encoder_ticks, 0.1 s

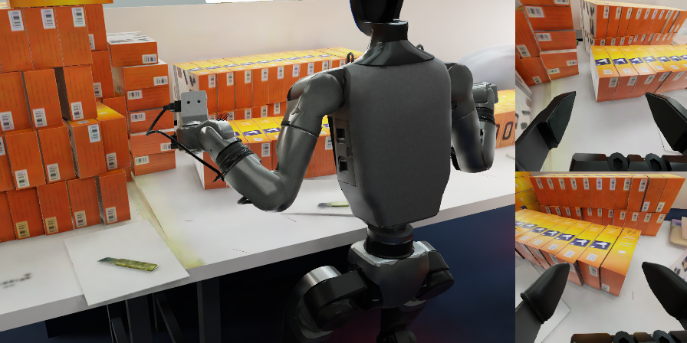R joints -3 -24 -62 -37 6 57 77, 229 -284 185, 90 33 -28, 33 -94 -6, 82. L joints 7 30 57 -31 -25 52 -62, 227 274 180, 87 -38 -30, -37 -92 10, 82. Camera -752 578 538, 84 -37 -40, -40 -92 0
2016,1775,1347,1631,2117,2698,2929,82,2124,2387,2699,1692,1768,2635,1338,82

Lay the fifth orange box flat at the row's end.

2016,1775,1347,1631,2117,2698,2929,82,2097,2392,2664,1677,1777,2673,1382,53
